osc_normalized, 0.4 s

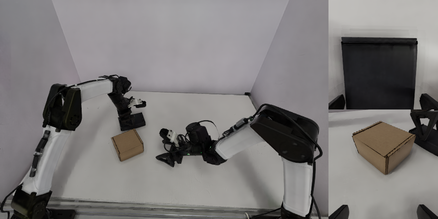R 266 12 65, 24 86 -44, 96 -27 0, 80. L 475 187 39, 8 -27 -96, -93 -37 2, 88. Camera -172 1 675, 75 1 -66, 2 -100 1

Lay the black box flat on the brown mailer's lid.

[0.000, 0.000, 0.000, 0.000, 0.000, 0.000, -0.79, -0.007, -0.001, -0.006, -0.005, 0.000, 0.002, -1.00]
